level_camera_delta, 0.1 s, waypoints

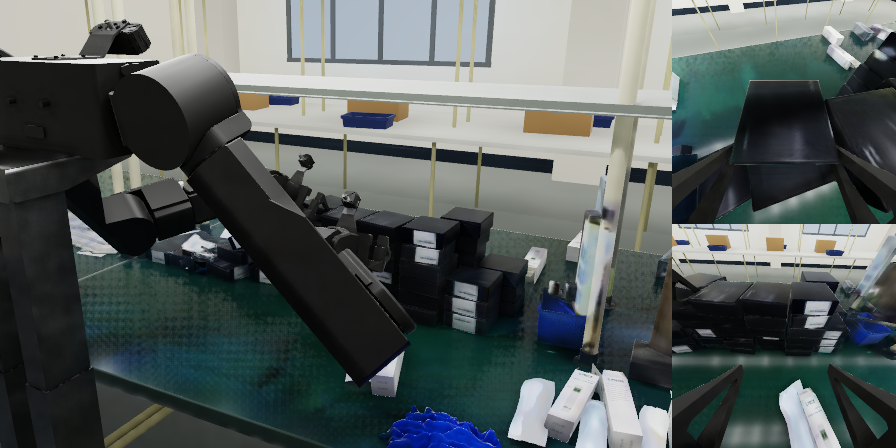R 56 417 1110, 48 38 79, 86 -3 -50, 99. L -54 418 1401, 62 57 54, 66 0 -75, 99. Camera 627, 0 31 95, 100 0 0

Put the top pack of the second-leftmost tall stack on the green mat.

R500500500501500500500 L499501504499498500501
